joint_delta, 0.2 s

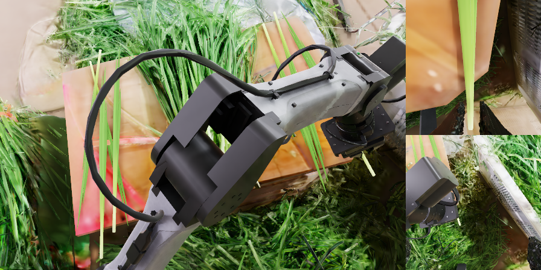R joints -12 76 99 -85 -6 -13, 270 -248 309, 46 2 -89, 3 -100 0, 94. L joints -49 131 103 -48 15 -70, 286 -192 23, -6 -34 -94, 32 -90 30, 15. Camera -7 16 688, 43 12 -89, 5 -99 -10

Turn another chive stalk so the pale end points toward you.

L500500500500500500506
